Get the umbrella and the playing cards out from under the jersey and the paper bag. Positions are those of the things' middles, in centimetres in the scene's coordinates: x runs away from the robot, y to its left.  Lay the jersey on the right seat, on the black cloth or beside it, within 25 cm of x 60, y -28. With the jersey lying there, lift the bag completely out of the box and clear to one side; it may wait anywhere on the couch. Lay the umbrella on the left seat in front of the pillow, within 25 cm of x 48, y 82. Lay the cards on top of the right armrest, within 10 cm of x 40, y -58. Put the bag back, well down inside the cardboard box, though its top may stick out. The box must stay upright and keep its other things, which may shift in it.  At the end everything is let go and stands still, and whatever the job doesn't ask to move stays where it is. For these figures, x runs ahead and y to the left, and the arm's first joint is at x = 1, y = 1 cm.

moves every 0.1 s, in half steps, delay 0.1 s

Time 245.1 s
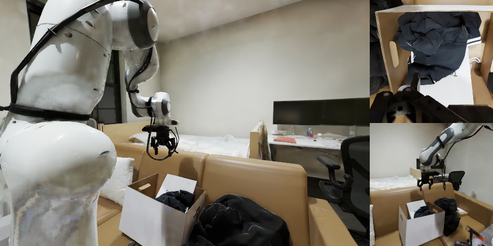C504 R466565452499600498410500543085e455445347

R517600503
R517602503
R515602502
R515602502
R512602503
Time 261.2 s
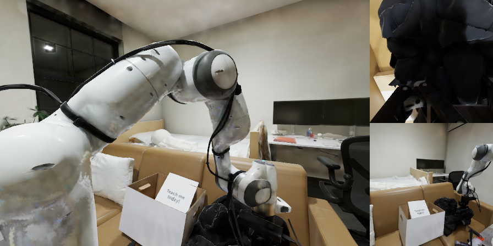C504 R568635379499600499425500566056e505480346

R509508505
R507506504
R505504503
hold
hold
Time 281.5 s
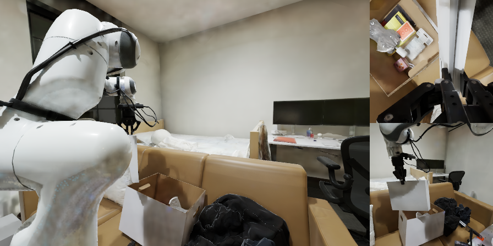C504 R416536462509598483411500454012e437451357

R446498446508442498490
R452498449508444498490
R468498457507456497490
R476498462508462495490
R484498469508468495490
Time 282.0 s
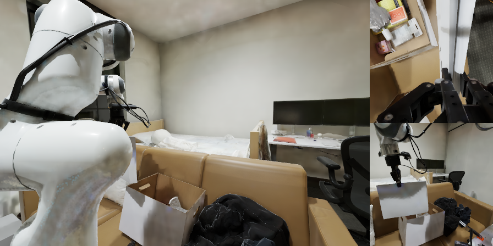C504 R403536454509599486430497428012e435447352

R485498472508470495490
R487498475508474495490
R490498478508478495490
R493498481508480495490
R493498481509480496490
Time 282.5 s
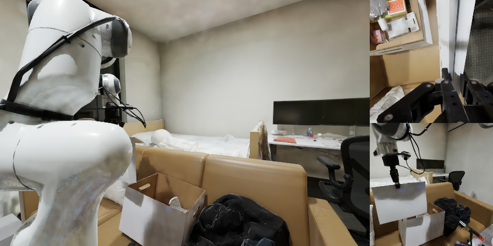C504 R399536451510599488441496419012e434446349

R493498481509480496490
R495498481508482495490
R499498483508488495490
R504498486508492495490
R506498490508494495490
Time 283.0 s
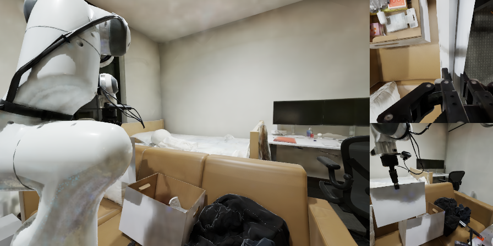C504 R396536450510599489448496415012e434445348

R508498491508494495490
R508496491508494495490
R508496491508494495490
R509498489506496494490
R506500490505498496490
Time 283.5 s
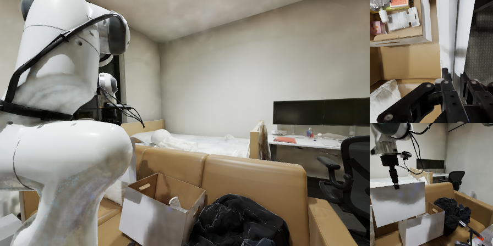C504 R396536449510599491449498414012e434444346

R504502493
R504502498
hold
R501502503
R500502504
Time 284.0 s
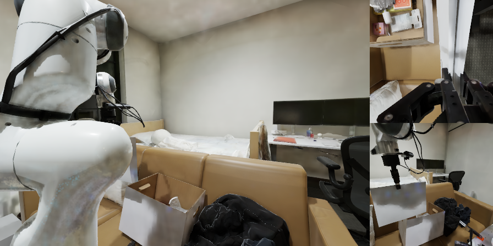C504 R397536448512599493450500413012e434443344

R500500504
R500500504
R500500504
R498500503
R496500502
R495500504
R495500504
R495500504
R495500504
R496500502
R498500503
R498502503
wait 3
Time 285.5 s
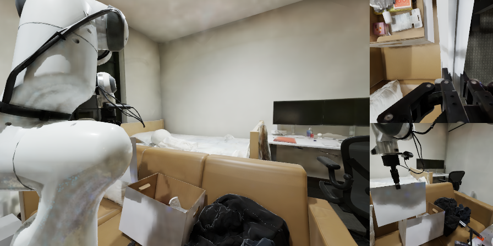C504 R397536448512599493450500413012e434443344

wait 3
R501526498497498501490
R503556499494498501490
R503584502493498503490
R505602503493498503490
R505608503493498503490
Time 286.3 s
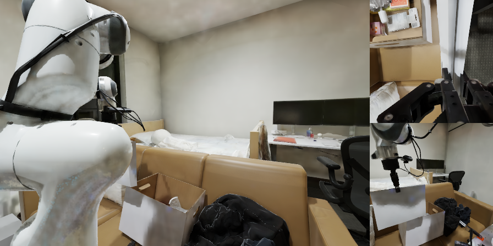C504 R397543449511599490450497414012e434445348

R507580500
R507576500497498501490
R507578500497496501490
R510588499496496502490
R509574496
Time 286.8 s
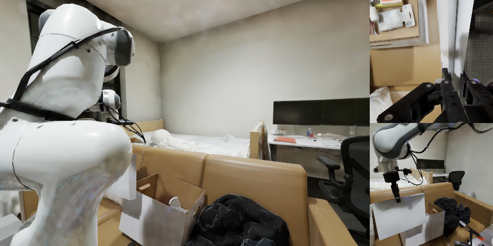C504 R397559450509599486450492414012e435450355

R511580497
R510584499496496502490
R510592499496496502490
R511574497
R512578500497496501490
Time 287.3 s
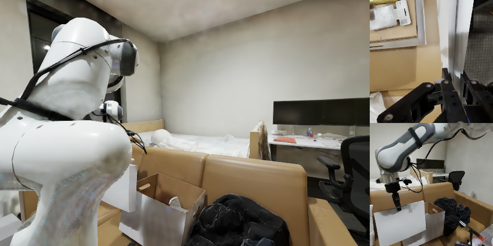C504 R397574450506598483450488414012e436455362

R512582503496496502490
R512592503496496502490
R511574505497496501490
R512578507497494501490
R510582511496494502490
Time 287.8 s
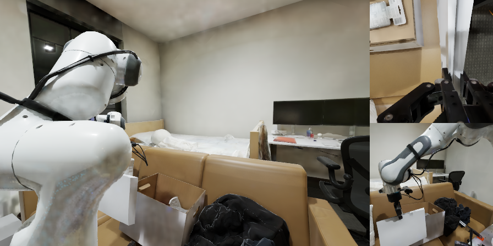C504 R397588449504598479450484415012e436462369

R509590512496494502490
R510574511496494502490
R510580511496494502490
R512584512496492502490
R510592514494492501490
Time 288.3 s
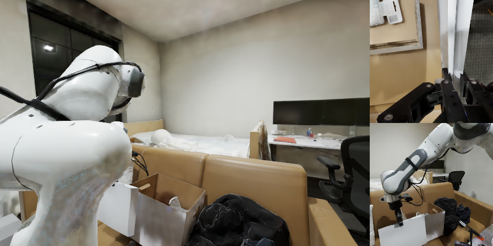C504 R398602450502597476451480415012e437470376

R510594514494492501490
R509592512497494501490
R507566511500494500490
R507554511501492498490
R507546511501492498490
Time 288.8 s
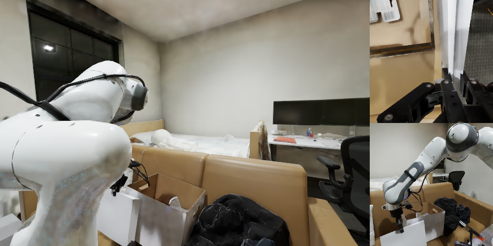C504 R398617451500596473451476416012e438481382

R508532510502492497490
R509534508502492497490
R510536506502492497490
R509536505502492497490
R509530505502492497490
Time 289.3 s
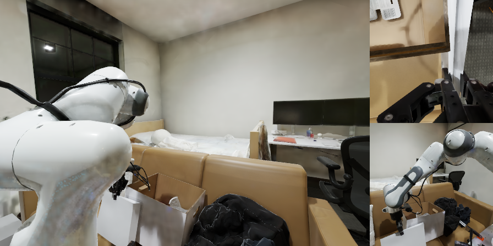C504 R398623452499596472451475416012e438485384

R509528505503492495490
R509526505503492495490
R509526505503492495490
R509526505502492497490
R511526505502494497490
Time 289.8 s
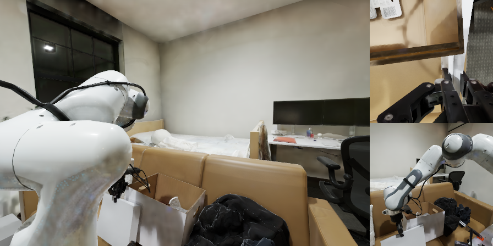C504 R398627452500596472452475416012e437488385

R511520505502494497490
R511514505503492495490
R510510504503492495490
R508508502503492495490
R508506502502492497490
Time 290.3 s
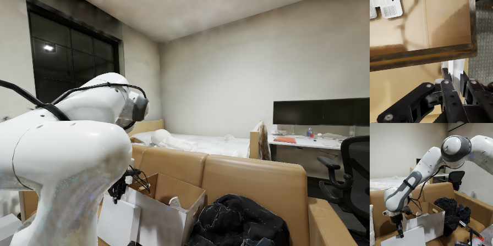C504 R398629452500596472451475416012e437490386

R509506501502492497490
R509506501502494497490
R507504500
R507504500
R506502499
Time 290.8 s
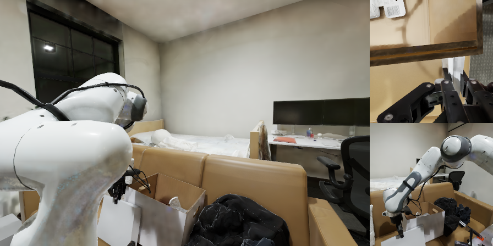C504 R399629453502596473453477415012e436490386

R505502496
R505502496
R504500498500500500526
R504498498500500500526
R504496498500500500540
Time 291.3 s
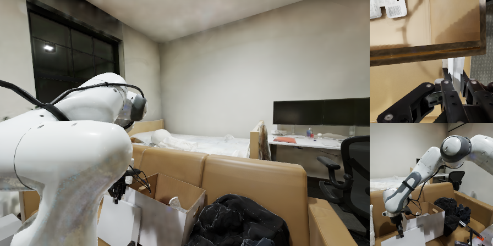C504 R399630453502596473454477414016e435490386

R498492496500500500540
R492482498499500502540
R491472499499500502540
R490438508499500502536
R490404517499502502527
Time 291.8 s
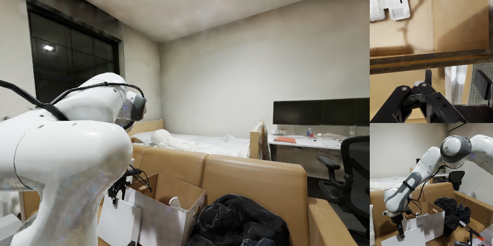C504 R400629454503597474454478414061e435489385

R488386519502518501516
R487380513503534502507
R487384506505548503500
R489390495505554503500
R500398493505558503495
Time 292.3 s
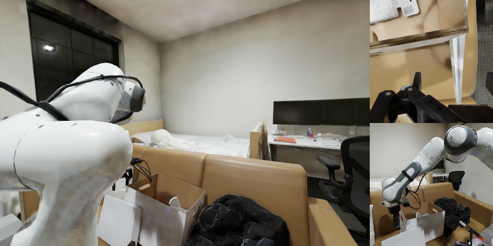C504 R400613462500598481443484419082e436481382

R507404497507560504495
R521424496505562503494
R531442496503562502500
R539462494500562500500
R541478495498562499500
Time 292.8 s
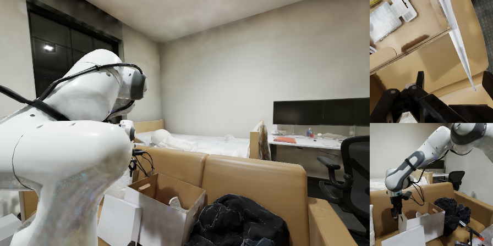C504 R404599466495599487419489443075e438472377

R541488495498562499500
R540492496498562499500
R540494496498562499495
R540494496498562499495
R538492495498562499495
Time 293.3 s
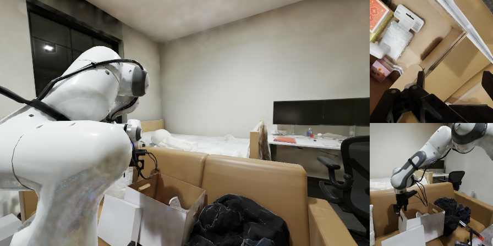C504 R415599469494599491404492474072e440470376

R537492497498564499500
R535492496498564499500
R535494496498562499500
R535494496498562499500
R534496498498562499500
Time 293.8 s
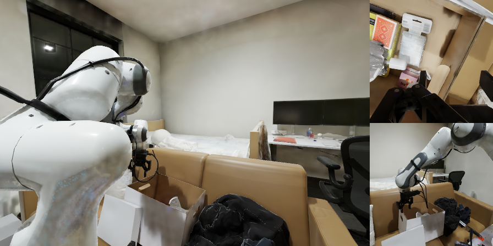C504 R426600472495600494401495510069e441470376

R533496497500562500494
R532498498500562500494
R532500498498562499494
R532500498497562501500
R531502500497562501500
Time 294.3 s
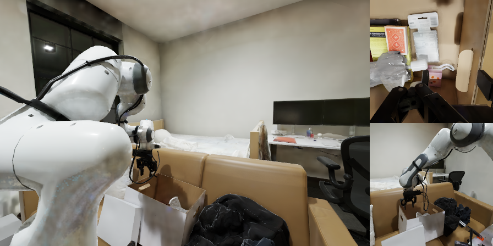C504 R436601474497600498411498545062e442470376

R531504503499562502500
R531510507500562500500
R530514509500562500500
R527524510498562499495
R525530513497562501495
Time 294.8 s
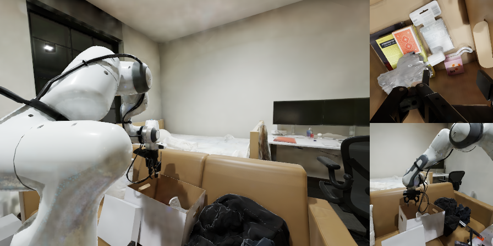C504 R447601476499600500432499573061e442471376

R523536516499562502494
R521542520499562502500
R524556522501562503500
R525568525500562504500
R519584526500562507500
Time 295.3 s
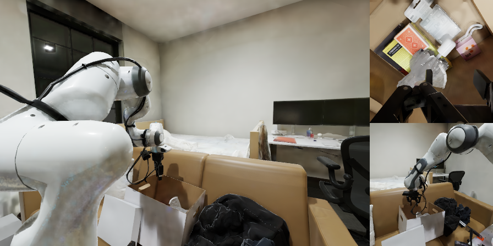C504 R455606478502600501462500593055e442475379

R515594526502564508500
R506600525501562510500
R498598522501558510500
R490580520501546510500
R487568518502540508500
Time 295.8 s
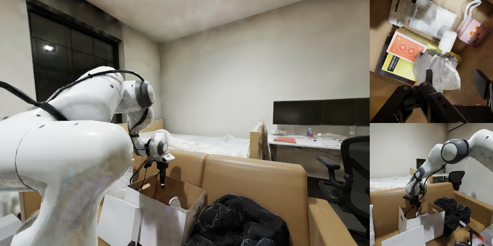C504 R461621481501600503495497600055e442486384

R485558517502536508500
R484550514499534509500
R484546511499530509500
R483542508499526509500
R481532507500520507500
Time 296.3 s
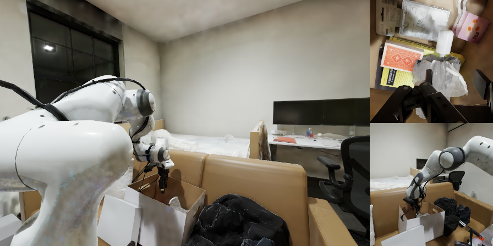C504 R462629483500600505512495599055e443493387

R482530506500518507500
R482528506498518508500
R483530504498520508500
R483534504498520508500
R483530501498518508500
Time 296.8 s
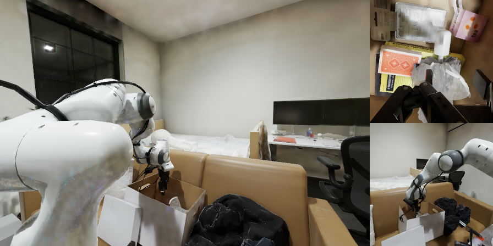C504 R462632483500600506519494598055e442496388

R480526502498514508500
R480520502498512508500
R480516502498510508500
R481514500498510508500
R481514500498510508500
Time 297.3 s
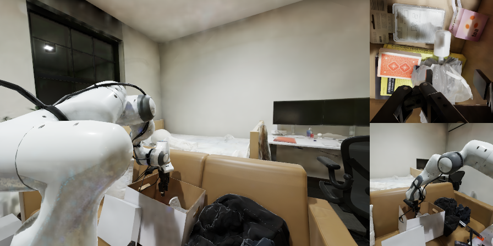C504 R462634484500600506522494597055e442498388

R482514498499508506500
R485510498497506505500
R488506497
R492500498
R497496498
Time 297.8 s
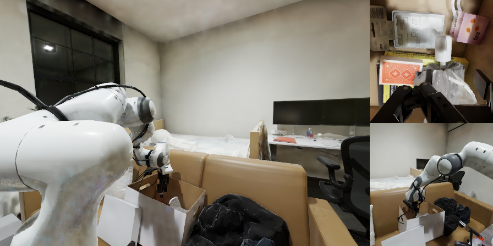C504 R460636484498600505527495596055e442500389

R499496497
hold
hold
hold
hold
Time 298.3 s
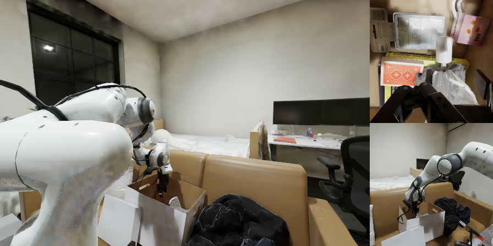C504 R460636484498600505527496596055e442500389

hold
hold
hold
hold
hold
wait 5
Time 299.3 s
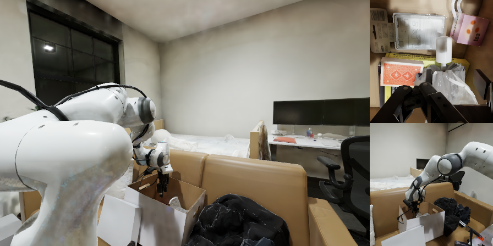C504 R460635484497600505527496596055e443500389

hold
hold
hold
hold
hold
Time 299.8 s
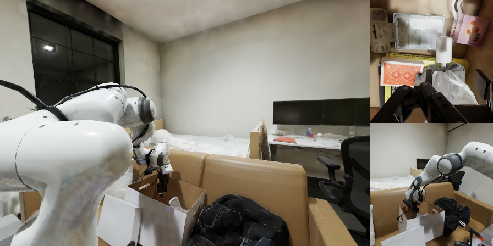C504 R460635484497600505527496596055e443500388

hold
hold
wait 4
R502528504
R504556505503498499500
R506586506
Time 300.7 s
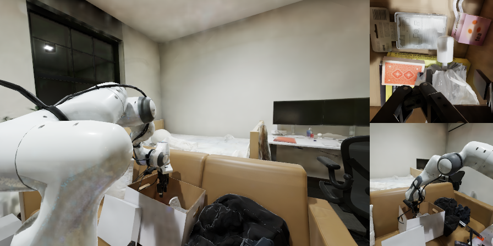C504 R460636483497600504527497596055e443500389

R509608512
R511606523506500499500
R510600534508500498500
R506592539508500498500
R503586542508500498500
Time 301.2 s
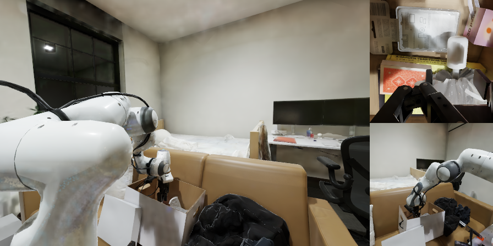C504 R460650480497600502526499597055e444510390

R499584539508500498500
R500566535508500498500
R499562532507502500500
R499556532507502500500
R500552531507504500500
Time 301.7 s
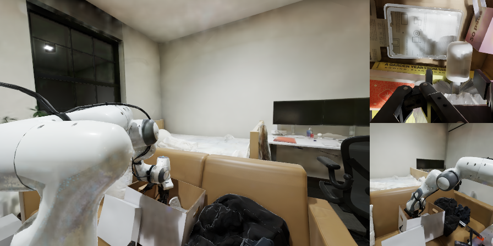C504 R460660482497600503524498597055e445521390

R499546528506504499500
R497544524506504499500
R496540521
R497540520
R496538518
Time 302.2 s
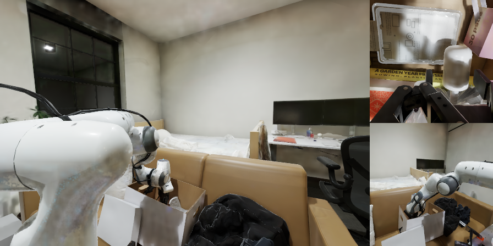C504 R460665484497600505524496597055e445528389

R497538517
R498536515
R496530514
R497524512
R497520512
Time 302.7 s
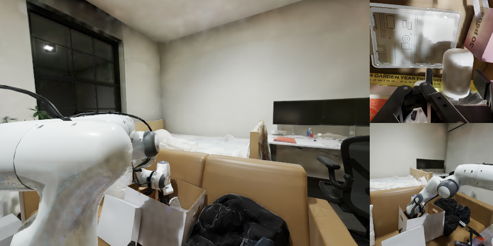C504 R460668485497600505524495597055e446532389

R497518512
R496518510
R497514512
R498506515
R497496520
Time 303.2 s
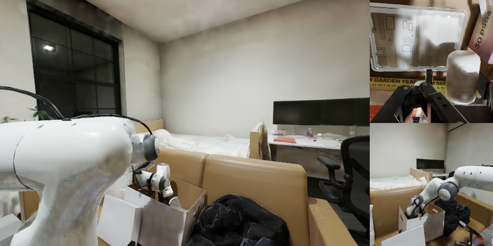C504 R460671484497600505526496597055e446535388

R498490518
R500490512
R502494504
R502498497
R501500494
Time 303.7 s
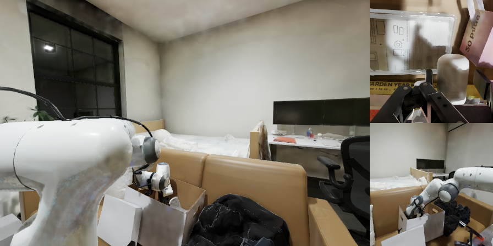C504 R459670487497600507526494596055e446537387

R501500494
R500500496
R500500496
R500500496
R500500496
R500500496
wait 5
R500496500
R500496500500500500460
R500496500500500500460
